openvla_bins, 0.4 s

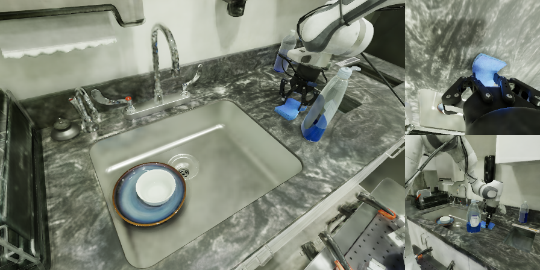R 332 -102 803, -18 81 56, 84 43 -35, 53. Camera 479, 7 -71 -70

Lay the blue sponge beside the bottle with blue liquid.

128 126 127 128 128 129 255
